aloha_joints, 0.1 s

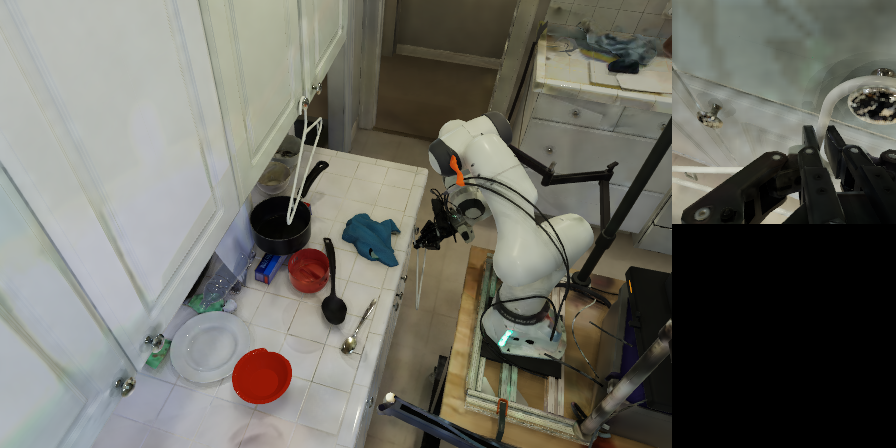R joints -42 63 -23 -113 101 116 15, 307 -379 -185, 66 25 -70, 36 -93 0, 7. Camera 229 827 1214, 21 -64 -74, -95 -31 0
[-0.730, 1.092, -0.405, -1.981, 1.762, 2.027, 0.255, 0.09]

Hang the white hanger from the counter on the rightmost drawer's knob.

[-0.725, 1.091, -0.411, -1.984, 1.752, 2.026, 0.258, 0.36]
